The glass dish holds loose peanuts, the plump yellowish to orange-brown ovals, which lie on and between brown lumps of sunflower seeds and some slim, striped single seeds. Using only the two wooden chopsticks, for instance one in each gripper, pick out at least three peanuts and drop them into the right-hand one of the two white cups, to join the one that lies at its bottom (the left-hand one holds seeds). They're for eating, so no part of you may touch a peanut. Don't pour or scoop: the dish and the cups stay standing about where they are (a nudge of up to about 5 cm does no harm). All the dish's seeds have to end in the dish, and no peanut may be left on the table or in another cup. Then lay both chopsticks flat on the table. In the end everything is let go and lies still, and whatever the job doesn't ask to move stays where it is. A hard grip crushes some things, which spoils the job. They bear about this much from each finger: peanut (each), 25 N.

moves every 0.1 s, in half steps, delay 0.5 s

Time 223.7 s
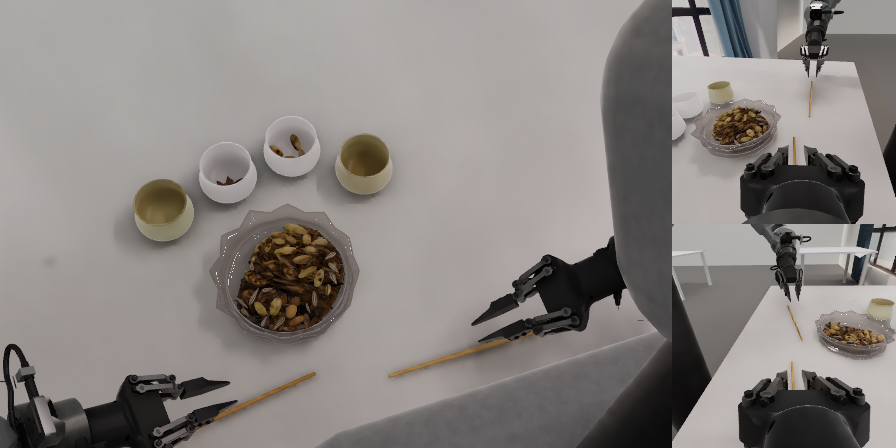C564 R542754338416547473469499595023e655645333 L472756319581546538542501409024e403656231

done
